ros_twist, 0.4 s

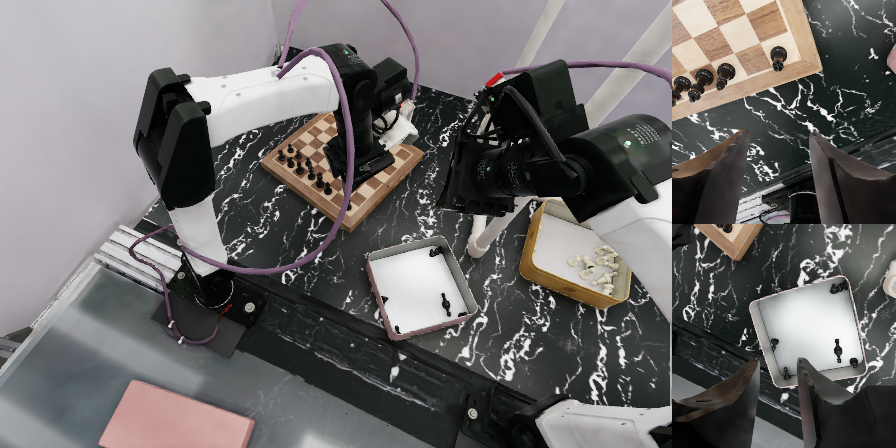R 220 -48 262, 42 38 -83, 39 -90 -21, 28. L 275 146 139, 14 -10 -98, -63 -78 -1, 45. Camera -120 -10 712, 45 20 -87, 42 -91 1

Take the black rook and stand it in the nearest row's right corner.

right_twist: {linear: {x: 0.000, y: 0.000, z: 0.000}, angular: {x: 0.00, y: 0.00, z: 0.00}}
right_gripper: {position: 0.027}
left_twist: {linear: {x: -0.004, y: 0.006, z: 0.009}, angular: {x: 0.00, y: 0.00, z: 0.00}}
left_gripper: {position: 0.045}
